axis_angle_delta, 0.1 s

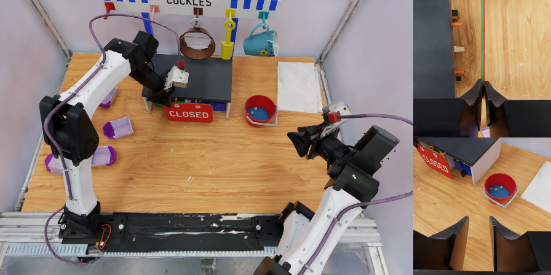R 216 -293 256, 83 49 -26, 50 -87 -2, 29. L 379 75 153, -6 -62 -78, -100 8 1, 5. Camera -112 -39 855, 46 -1 -89, 0 -100 2

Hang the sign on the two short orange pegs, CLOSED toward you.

right position: 0.2 0.3 0.7; rotation: -0.27 -0.81 0.52 3.0; gripper: 3.0
left position: 0.9 0.8 -1.0; rotation: 0.96 -0.19 0.18 2.6; gripper: 0.0
